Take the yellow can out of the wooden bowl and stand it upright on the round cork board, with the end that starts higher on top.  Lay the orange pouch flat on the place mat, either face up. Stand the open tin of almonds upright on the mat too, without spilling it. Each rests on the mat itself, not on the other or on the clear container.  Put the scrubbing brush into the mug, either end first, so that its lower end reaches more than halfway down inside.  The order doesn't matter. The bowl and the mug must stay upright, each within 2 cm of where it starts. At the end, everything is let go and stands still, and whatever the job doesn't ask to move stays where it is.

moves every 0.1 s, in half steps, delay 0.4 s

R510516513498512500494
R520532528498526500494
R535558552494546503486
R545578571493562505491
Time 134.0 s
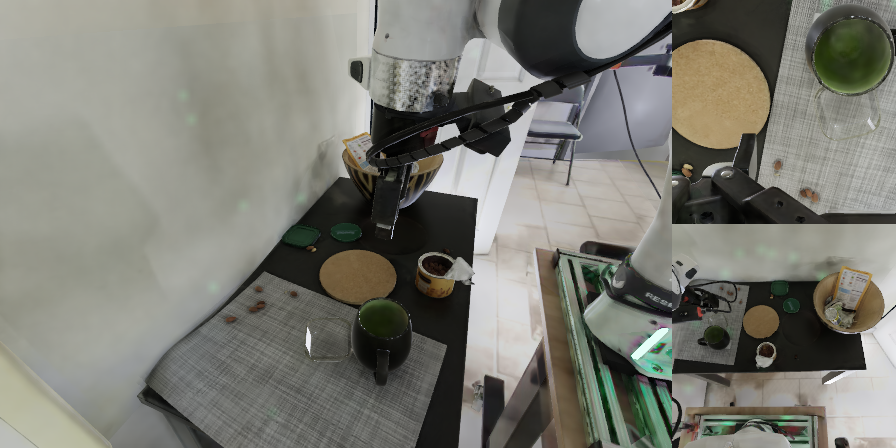C533 R516564347497599513468512406088e632459336

R553592582491574505483
R557598586491580505490
R559598583489584505482
R559598581489584507490
R559598581489584507482
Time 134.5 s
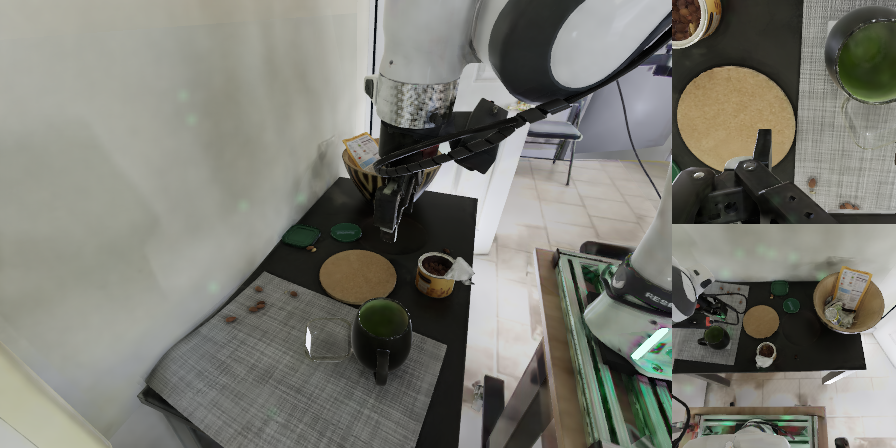C533 R521572354500599512449510415071e631459336

R557598584491584507490
R554596580491582505483
R550592576491578505491
R538574558491564505490
R528558543493550505500
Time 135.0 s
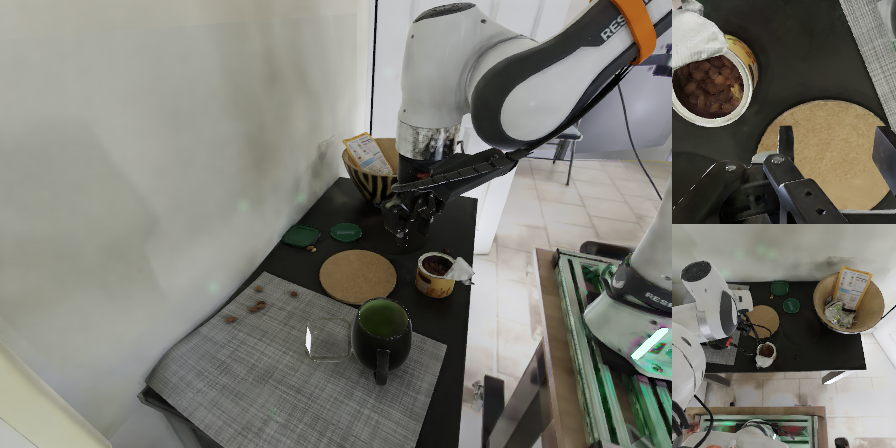C533 R533591371502600506414505450046e627459340

R513534525496532502500
R503516512498520502500
R499504504498510502500
R496498502500506502500
R496498502500506502500
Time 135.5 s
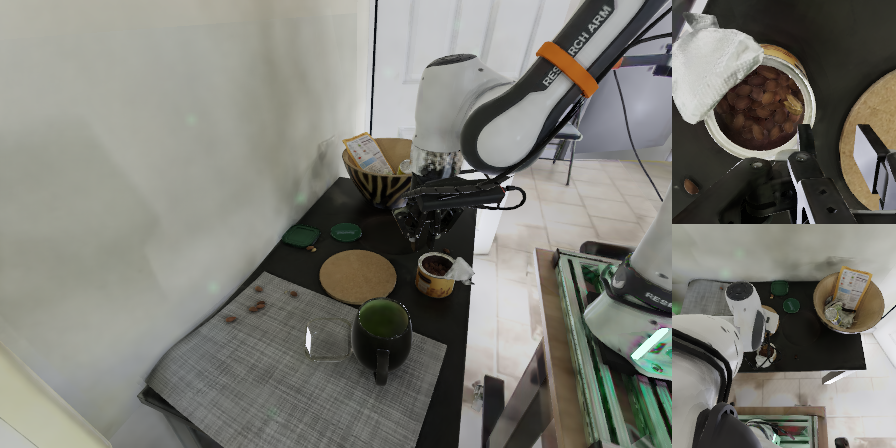C533 R542605383501600501401502487030e619459346

R496498502500506502500
hold
hold
hold
hold
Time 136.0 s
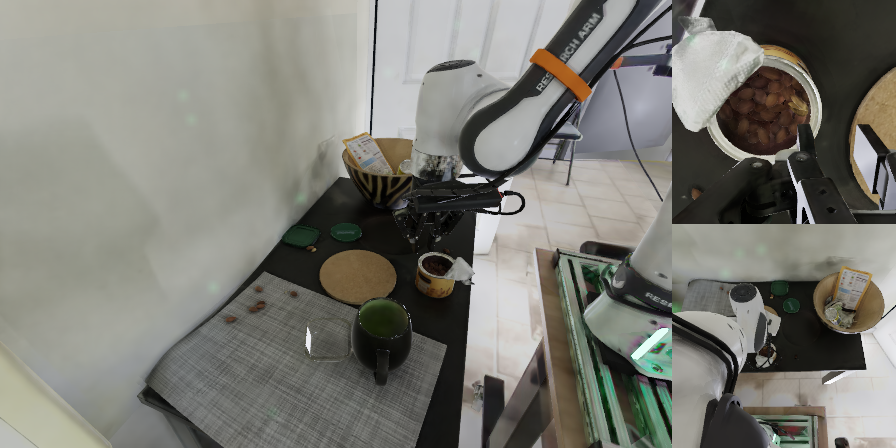C533 R542606384501600501400501492030e617459348

hold
hold
hold
R502524500
R504544501
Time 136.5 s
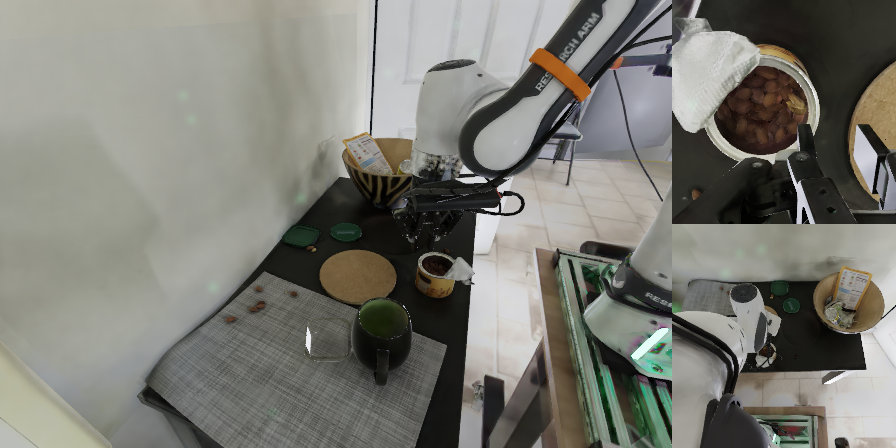C533 R542606384501600501400501494030e617459348

R504548501
R506554501
R504552501
R502548502
R502544502
R502534502
R502528504
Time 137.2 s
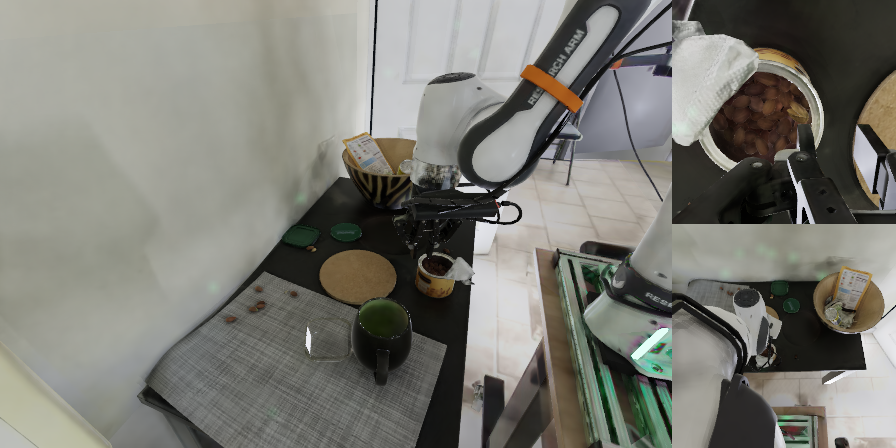C533 R542612385500600500400500495030e613460351

R501526506
R501524506
R499526506
R499524506
R499520504
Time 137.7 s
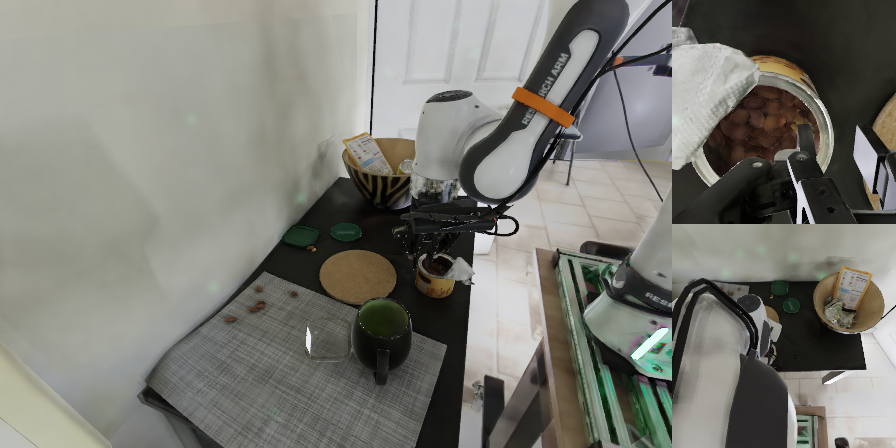C533 R542618384500600500400500495030e608462356

R497514504
R497508504
R497506504
R497506506502496498470
R497506504502496498470
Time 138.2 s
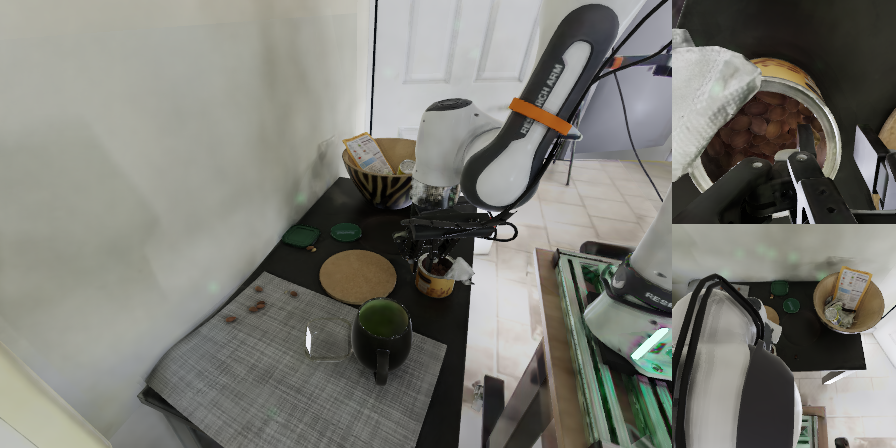C533 R543621384500600500400500495030e606463358

R497506504500498500474
R498504502500498500484
R498502500500498500493
R500502500500498500495
R500502500500500500495
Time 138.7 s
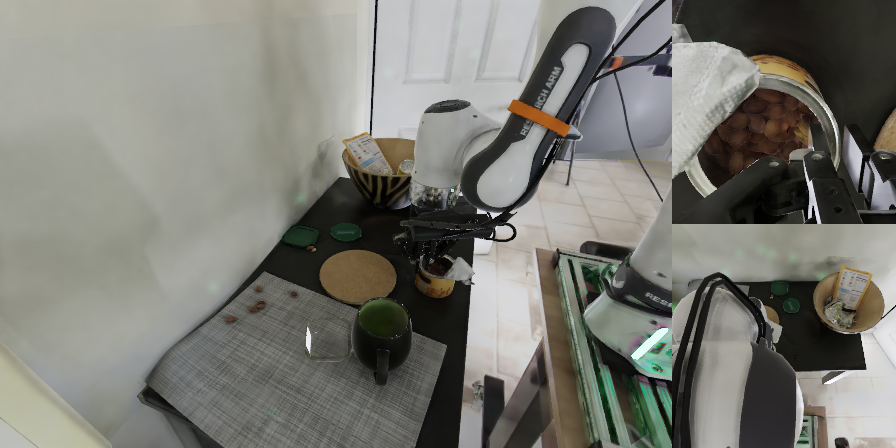C533 R543621385500600500400500494011e605464359

R500502500500500500495
hold
hold
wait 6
R500480500
R500458500
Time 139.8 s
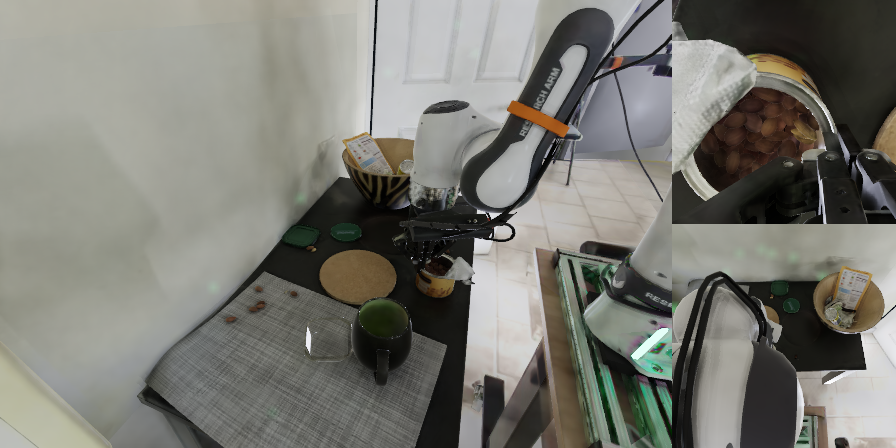C533 R542622385500600501400500494005e605464359

R487422494500496500495
R474386487500490498495
R433386466500474500495
R396398445500462500495
R368430426498452500495
R353458418498448498495
R345478421496444497495
R340490428497444494495
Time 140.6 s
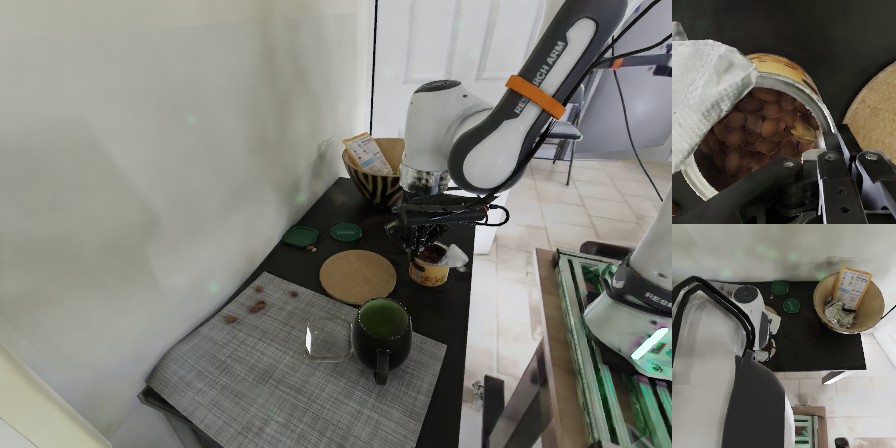C533 R536612385500600501401500488005e608462355

R336494430497442494495
R332494431497442494495
R330492429497442494495
R328488429497442494495
R330490429498442496495
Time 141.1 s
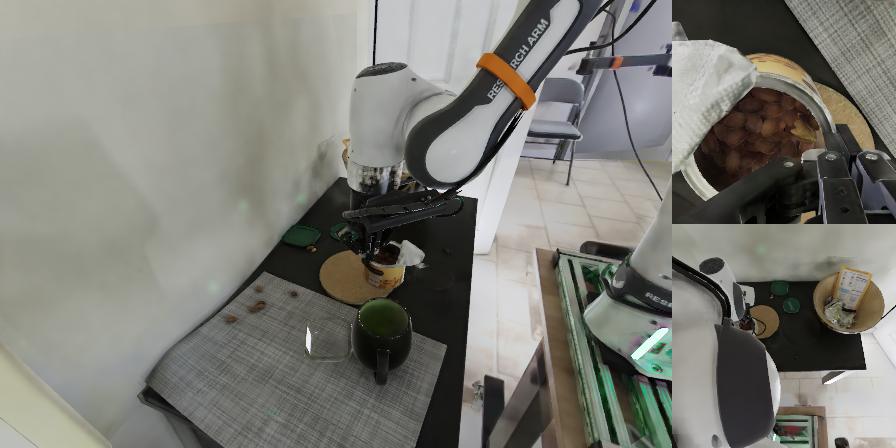C533 R509605371498600502409499458005e600465355

R330490429498442496495
R366518442498454496495
R400542456496466497495
R442550473496480497495
R468542486498488496495
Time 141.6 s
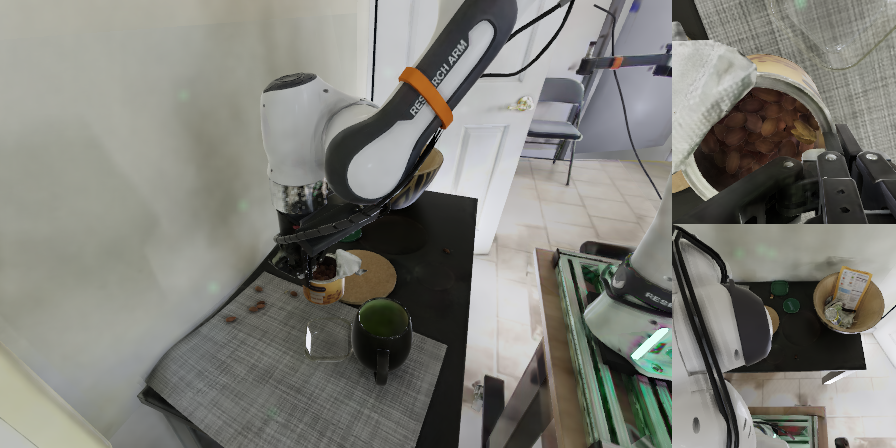C533 R482606360499600502426501432005e583475360

R481514492500492498495
R483486494500494500495
R485468490500494502495
R487462490500494502495
R491462489500494502495
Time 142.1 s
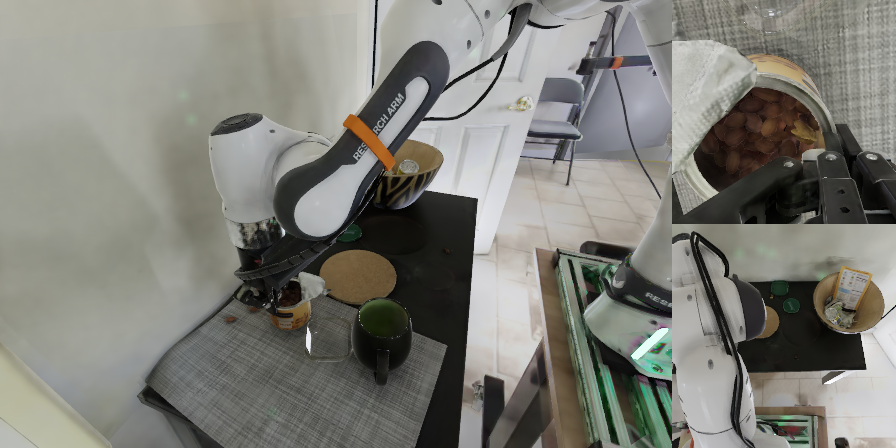C533 R466618354501600501440501420005e568490362

R493464491500494502495
R497468492
R503472494
R509480495
R510488497
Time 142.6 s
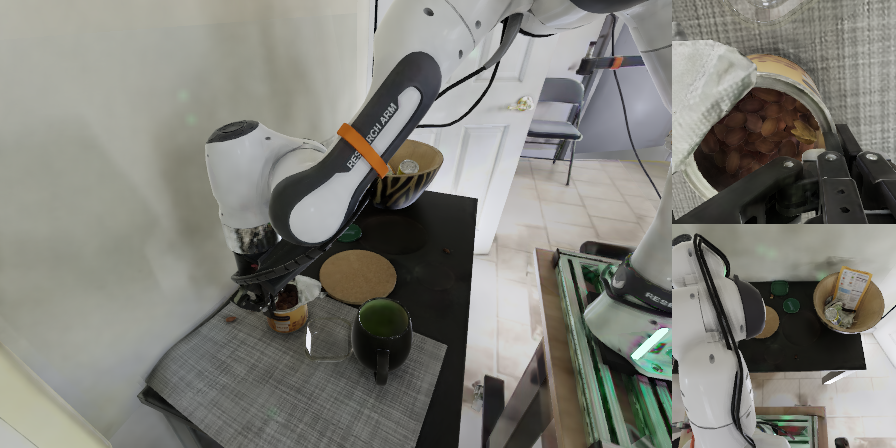C533 R464619353500600501441501419005e567492362

R509498495
R509504495
R507506495
R506504497
hold
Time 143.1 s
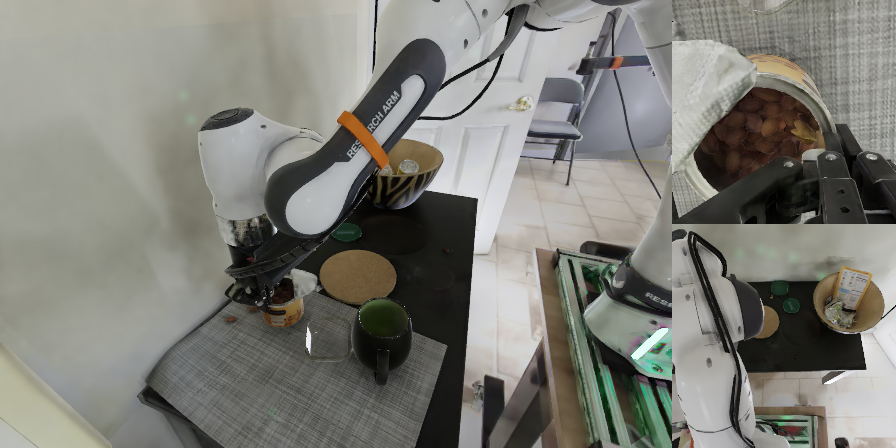C533 R463615353500600502443501418005e567490361

hold
hold
hold
hold
hold
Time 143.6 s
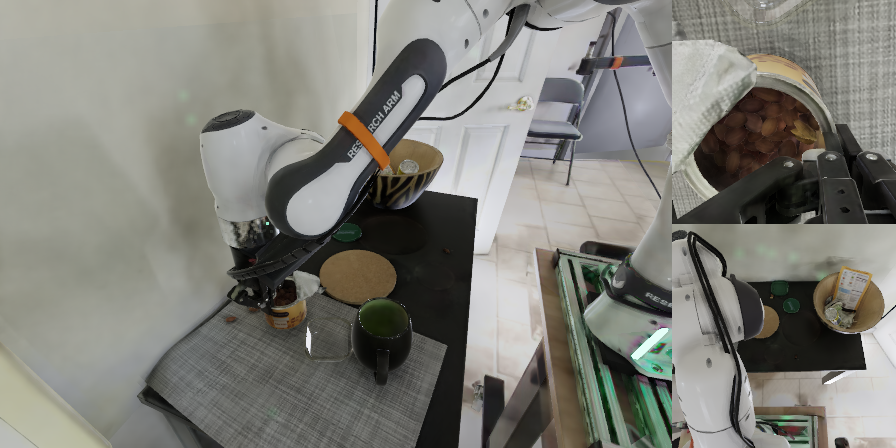C533 R465616352501600501442501418005e568490361

hold
hold
hold
hold
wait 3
R500508500
